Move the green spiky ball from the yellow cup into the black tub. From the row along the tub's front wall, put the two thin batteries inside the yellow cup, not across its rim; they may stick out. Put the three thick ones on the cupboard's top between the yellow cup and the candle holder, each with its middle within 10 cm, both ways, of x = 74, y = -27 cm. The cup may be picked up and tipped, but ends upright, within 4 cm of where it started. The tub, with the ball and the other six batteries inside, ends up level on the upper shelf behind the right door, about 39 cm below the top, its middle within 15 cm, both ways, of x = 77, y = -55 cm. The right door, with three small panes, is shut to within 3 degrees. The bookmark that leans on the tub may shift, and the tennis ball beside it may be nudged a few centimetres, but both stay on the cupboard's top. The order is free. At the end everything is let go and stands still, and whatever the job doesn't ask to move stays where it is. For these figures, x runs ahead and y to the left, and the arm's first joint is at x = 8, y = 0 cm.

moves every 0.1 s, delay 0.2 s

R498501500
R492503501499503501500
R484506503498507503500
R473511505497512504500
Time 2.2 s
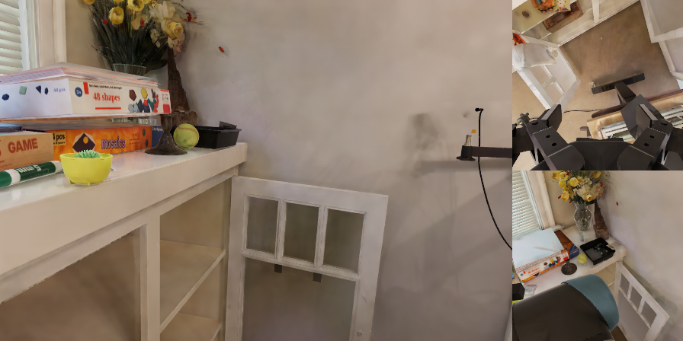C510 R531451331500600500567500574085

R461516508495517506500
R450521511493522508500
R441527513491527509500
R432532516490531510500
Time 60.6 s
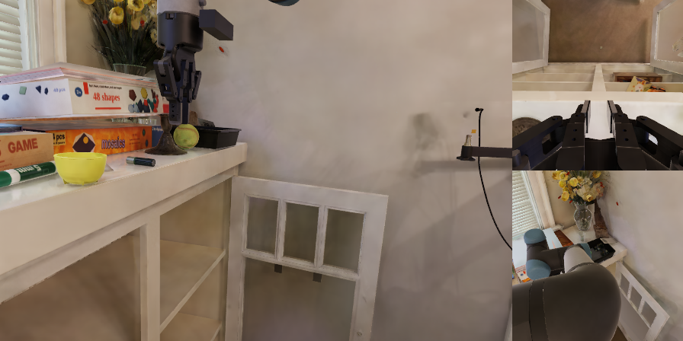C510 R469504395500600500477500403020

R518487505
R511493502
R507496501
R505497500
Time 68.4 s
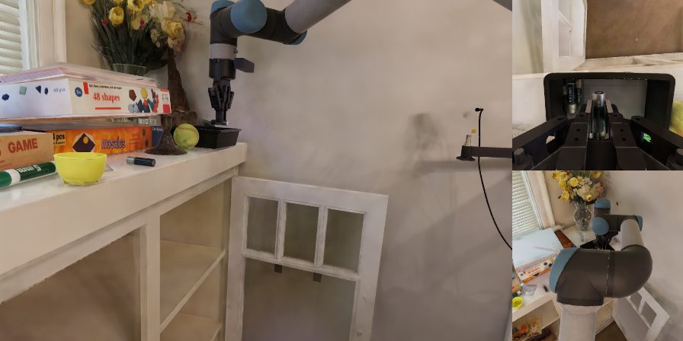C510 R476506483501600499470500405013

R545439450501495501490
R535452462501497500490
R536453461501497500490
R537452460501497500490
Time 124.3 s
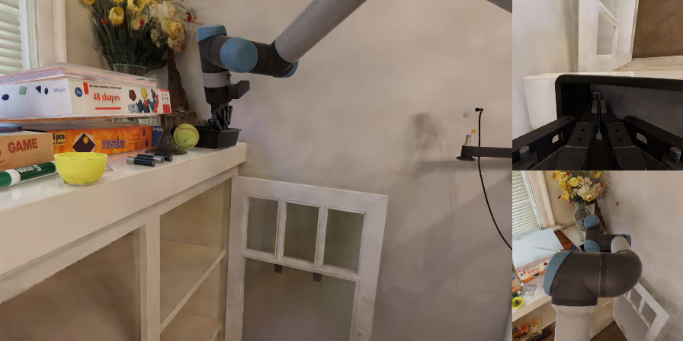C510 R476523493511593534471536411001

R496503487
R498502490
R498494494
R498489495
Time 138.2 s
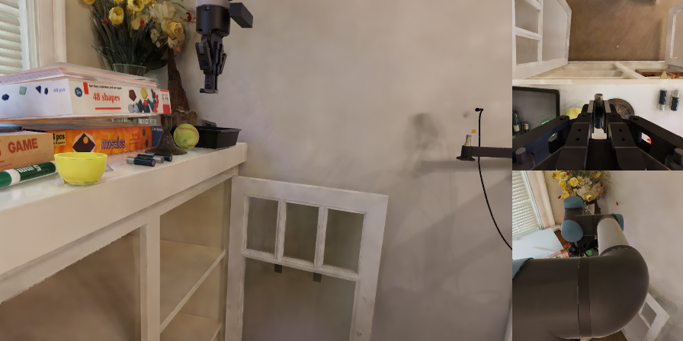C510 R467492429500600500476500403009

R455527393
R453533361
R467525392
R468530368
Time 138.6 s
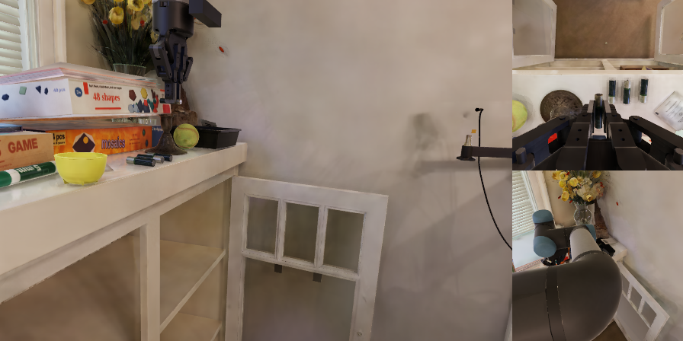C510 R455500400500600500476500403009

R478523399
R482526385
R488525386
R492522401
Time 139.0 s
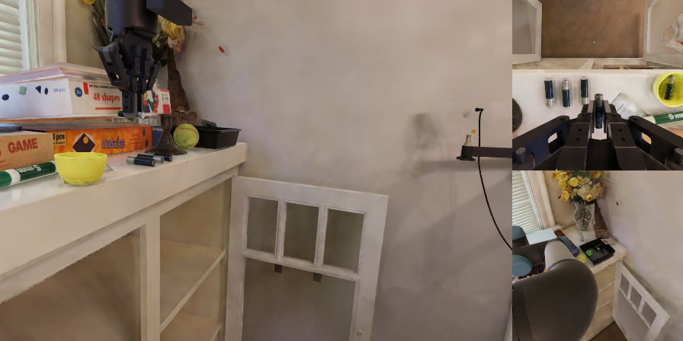C510 R449505376500600500476500403009

R496516427
R498510454
R499505475
R499502487
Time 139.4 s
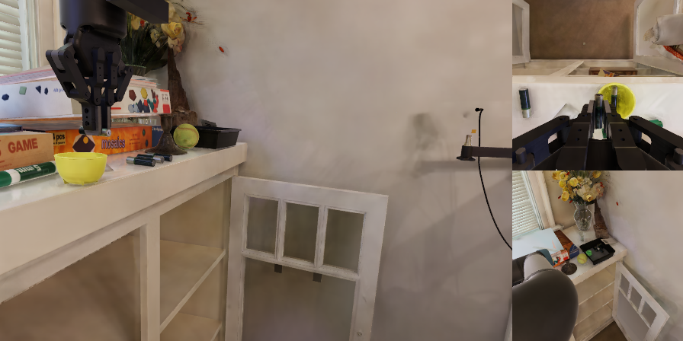C510 R447510354500600500476500403009

R500501494
R500500497
hold
hold
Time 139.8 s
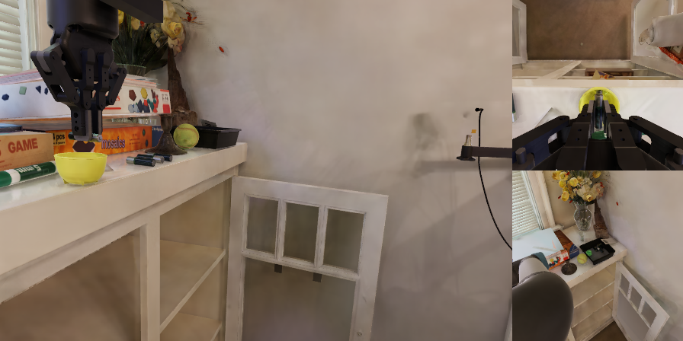C510 R447511351500600500476500403009

hold
hold
hold
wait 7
R497503499
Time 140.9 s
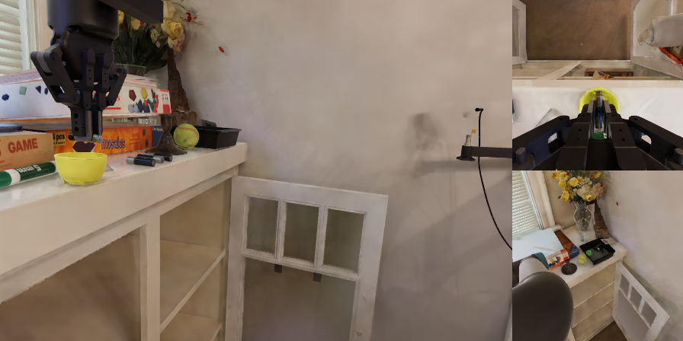C510 R447511351500600500476500403009

R494507499
R494510499
R494514499
R495515498
R496516498
R497516498
R498517498
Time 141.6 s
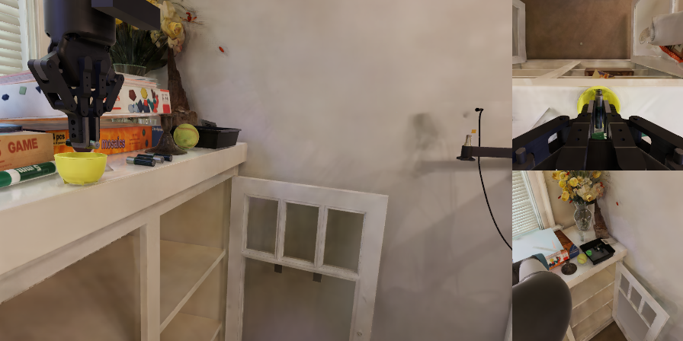C510 R446514352500600500476500403009

R499514498
R500511498
R500508497
R501506497
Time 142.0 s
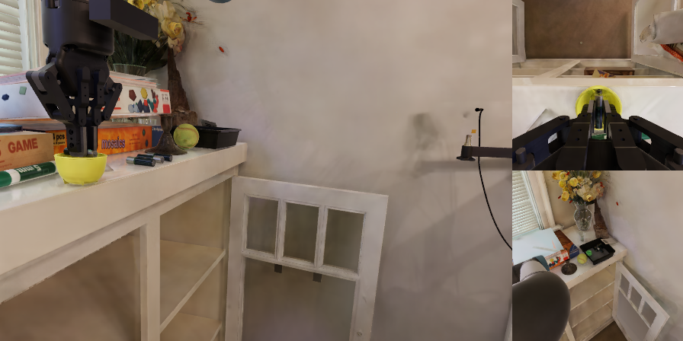C510 R446516352500600500476500403009

R501505497500500500514
R501503498500500500506
R501502499500500500506
R500500500500500500506
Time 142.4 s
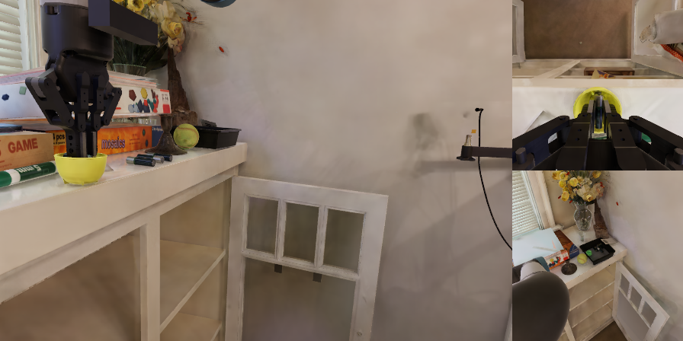C510 R446518351500600500476500403009

hold
hold
hold
hold
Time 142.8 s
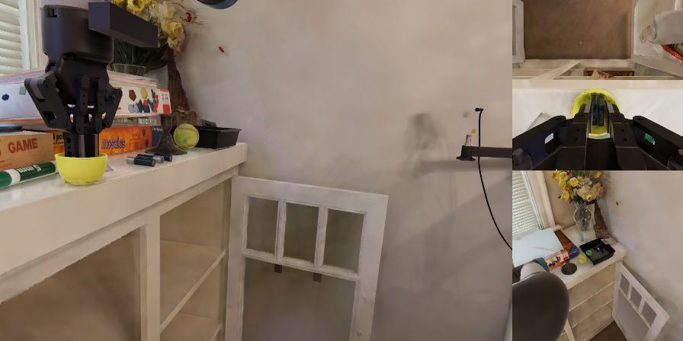C510 R446518351500600500476500403015

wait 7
R500489500
R500479500
R505468502
R509460503
R526452509500500500507
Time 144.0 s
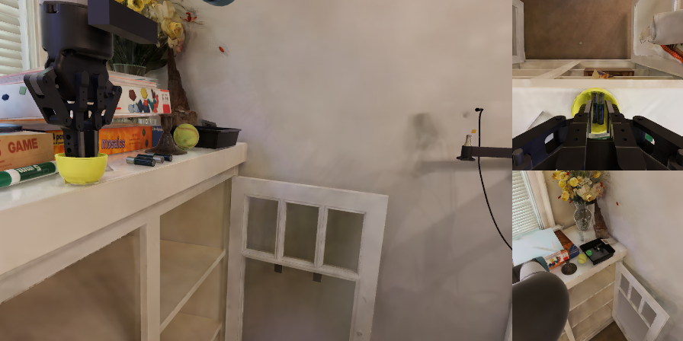C510 R446514351500600500476500403015

R541447514501500500507
R555444518500500500512
R564443521500500500512
R569443522500500500512
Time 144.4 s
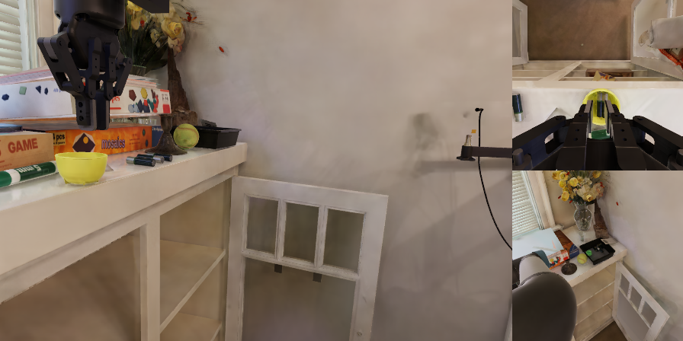C510 R452504353500600500476500403019

R555457516500500500510
R556457516500500500507
R540470511500500500505
R528479508
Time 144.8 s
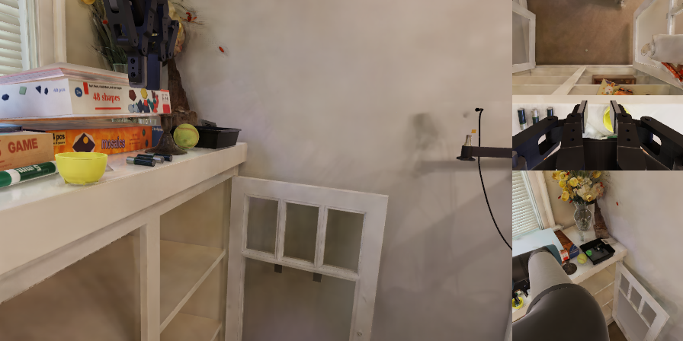C510 R466492358500600500476500403030

R517488504
R510494502
R506498500
R504499500
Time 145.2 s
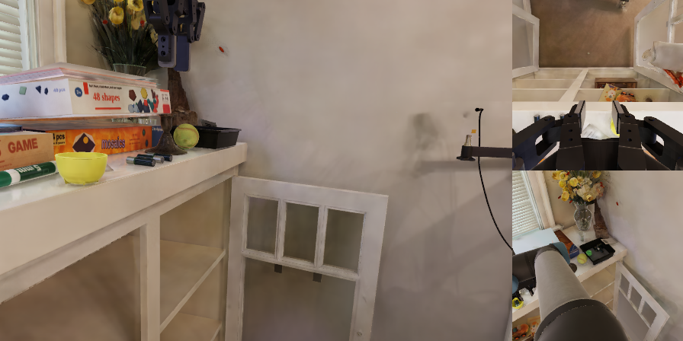C510 R473487360500600500476500403032

R503500500
hold
hold
hold
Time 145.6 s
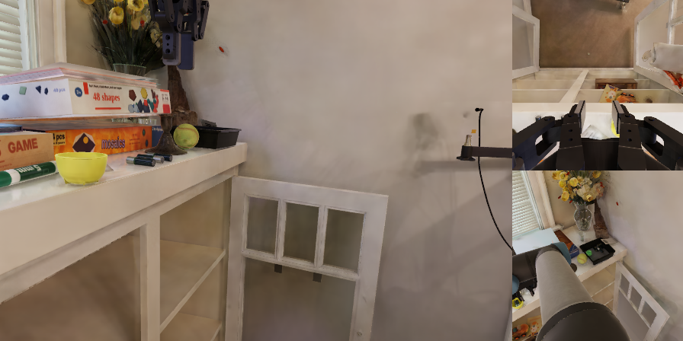C510 R474486361500600500476500403032

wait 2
R498500501501499500500
R496502506502497501500
R493504514503495501500
R490506524505491502500
R486509535507488503500
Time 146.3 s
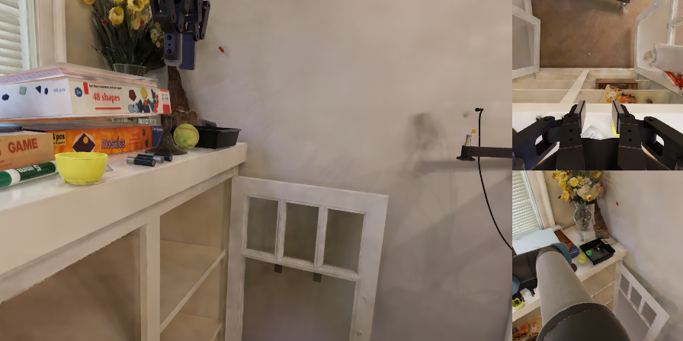C510 R473486362500600501478501402032

R483511546509484503500
R481513556511481503500
R480515566514478503500
R480517574516476502500
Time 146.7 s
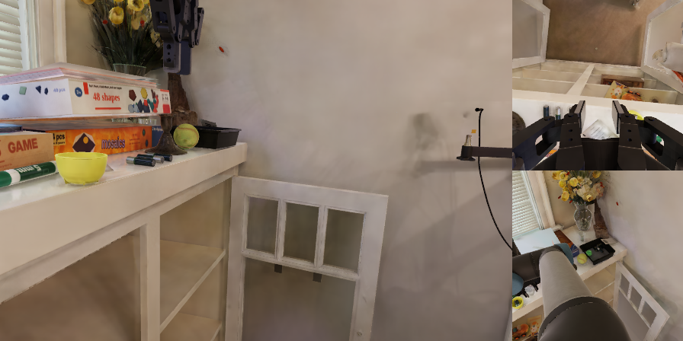C510 R470488370497600506488506401032

R480518582518474501500
R482518589520472499500
R485518594521471497500
R488518598523471495500
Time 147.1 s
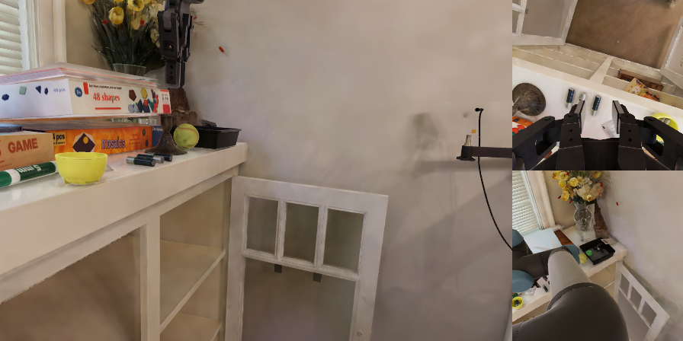C510 R466492387493598519508519402032

R493517601524471493500
R498517603525471490500
R503516603525472488500
R508515602525473486500
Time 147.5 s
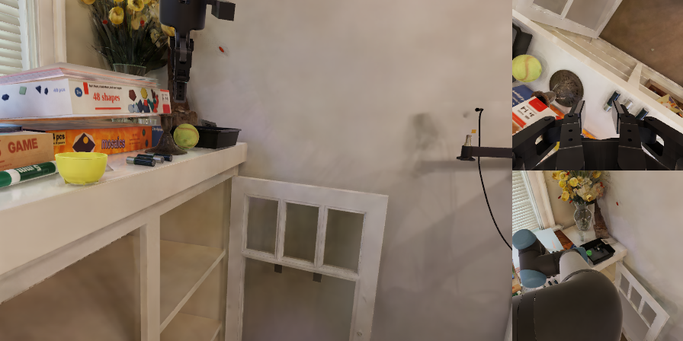C510 R463497414490592537535538415032

R514514600525474484500
R519513597525476482500
R523512592524478480500
R527512587523480479500
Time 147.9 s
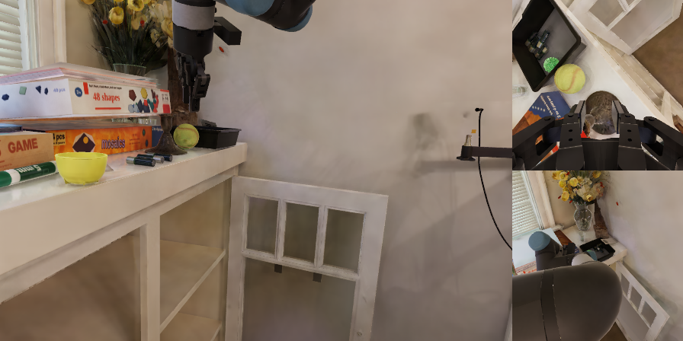C510 R466500438491584554558549434032

R530511581521483478500
R532510574519485478500
R534510567518487478500
R534509559516489479500
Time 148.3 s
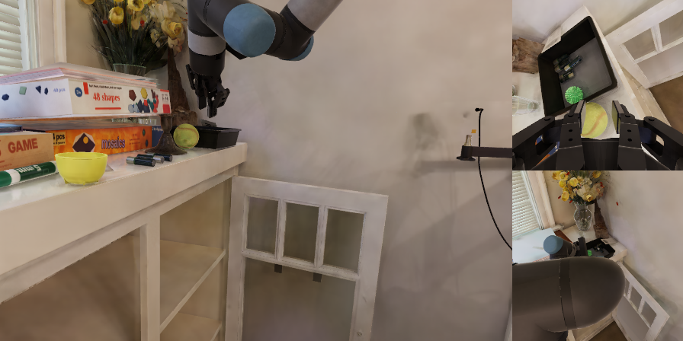C510 R471502455494575566573548452032

R532508552514491480500
R530508544512493482500
R526507536509494485500
R521506528507496488500
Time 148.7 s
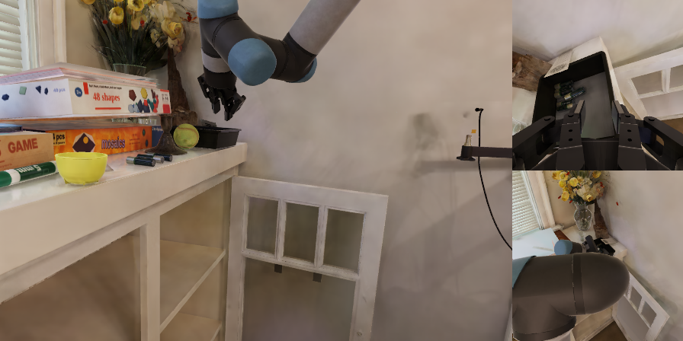C510 R479503469500566575585540465032

R515505520505497491500
R510504513503498494500
R505503508502499497500
R503503505
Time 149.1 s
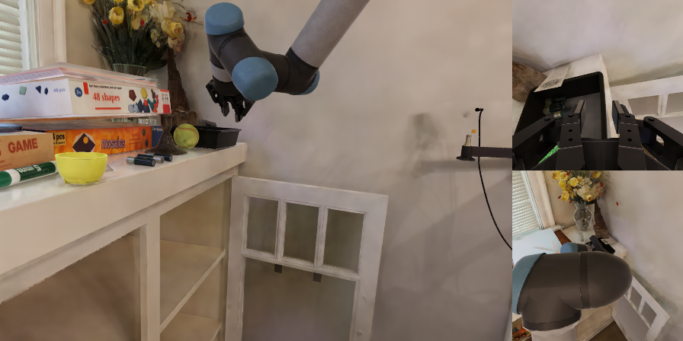C510 R484504475503562579589533470032

R501502503
R500502502
R500502502
hold
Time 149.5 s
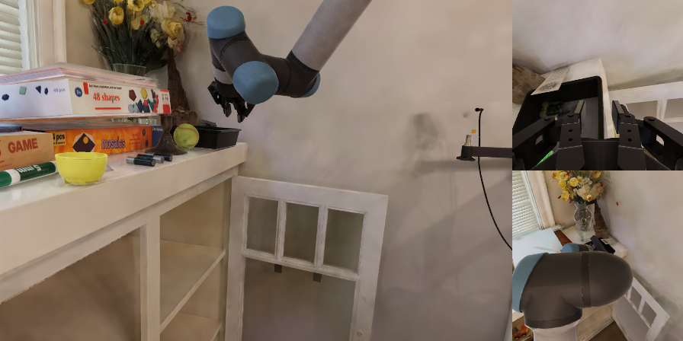C510 R485504476504561579590533471032

hold
hold
hold
hold
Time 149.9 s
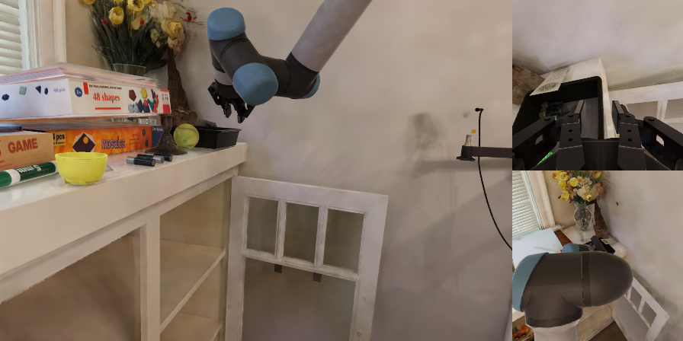C510 R485505477504561579590533471032

R499504502
R499508504
R499513507
R499515508
R499517509
R499518510
R499518510
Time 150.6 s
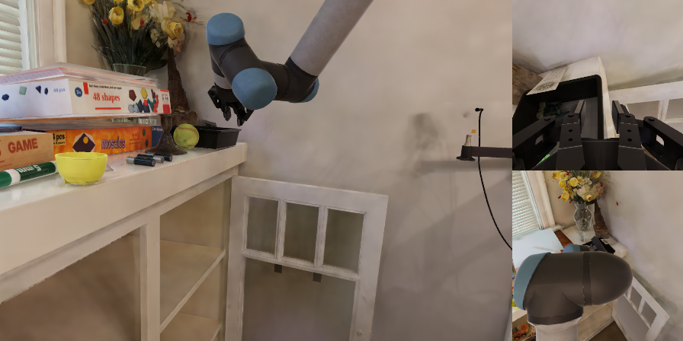C510 R484508478504561579590533471032

R499518510
R498517509
R498516508
R498515507
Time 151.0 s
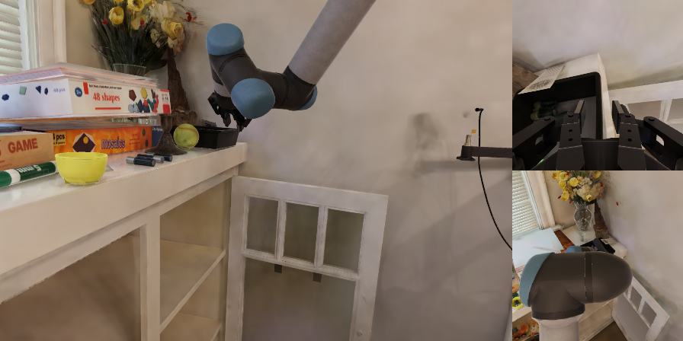C510 R484512481504561579590533471032

R498515507
R499511505
R499507503
R499504502
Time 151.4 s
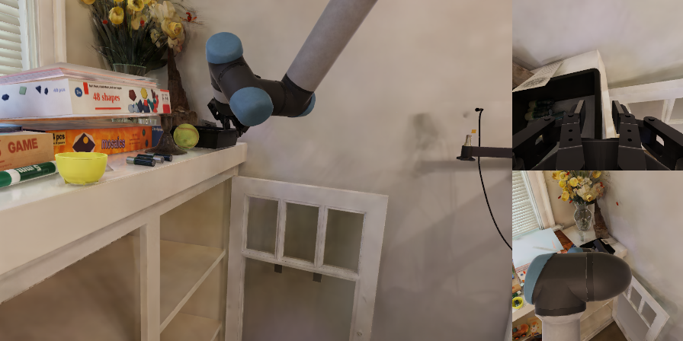C510 R484516482504561579590533471032

R499502501
R500501500500500500468
R500501500500500500468
R500500500500500500468
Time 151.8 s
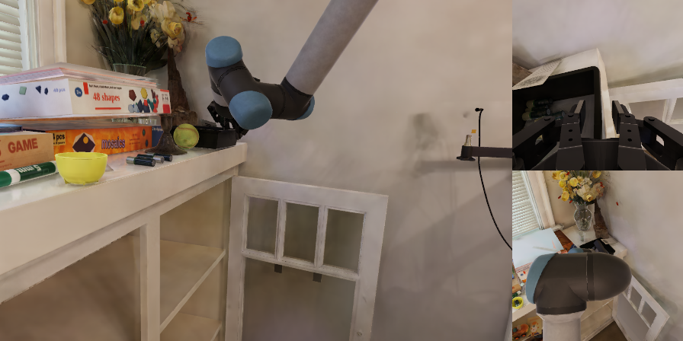C510 R484517483504561579590533471032

hold
R500500500500500500478
R500500500500500500492
R500500500500500500492
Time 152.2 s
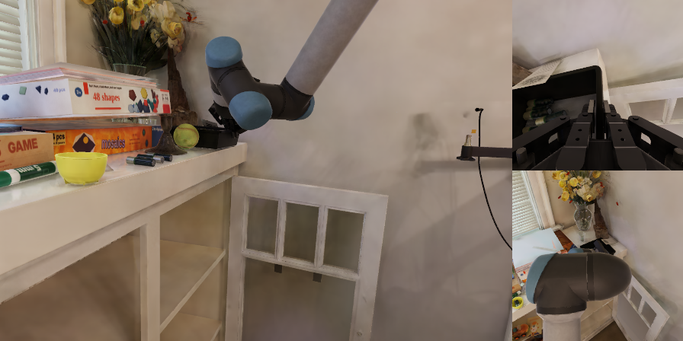C510 R484517483504561579590533471008

R500500500500500500492
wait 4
R502487499
R504474498
R507454495
R511436493
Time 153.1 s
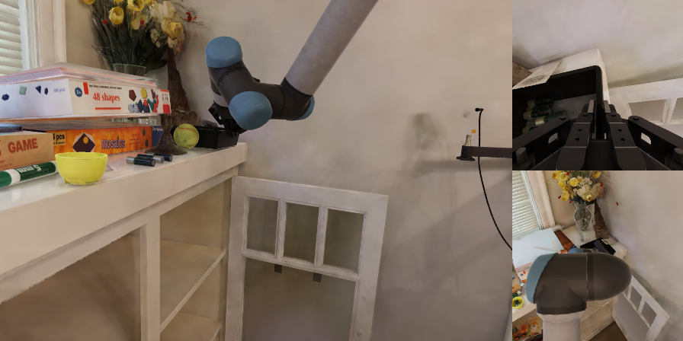C510 R484516483504561579590533471008

R514436491500493500492
R517441490500487500492
R519452490500480500492
R521461490500474500492
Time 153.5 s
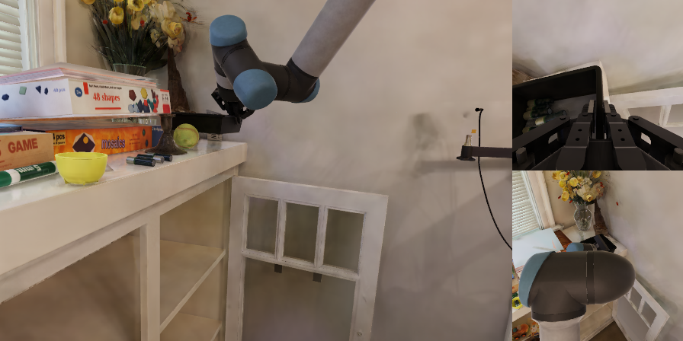C510 R487502481500561579591532474008

R521467490501471500492
R522470489501469500492
R522471489501468501492
R522472489501468501492
